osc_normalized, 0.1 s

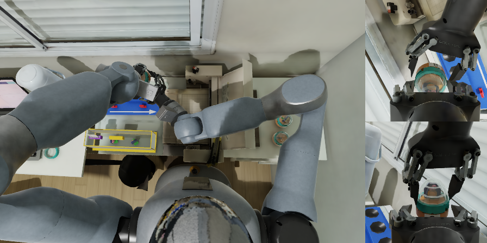R 492 211 245, 74 64 -22, 66 -63 41, 79. L 486 212 263, 46 7 -88, -82 41 -39, 64. Camera 145 9 1002, 22 5 -97, 1 -100 -5

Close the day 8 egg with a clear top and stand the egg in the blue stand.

[-0.002, 0.001, 0.000, 0.000, 0.000, 0.000, -0.56, 0.000, 0.000, 0.000, 0.000, 0.000, 0.000, 0.57]
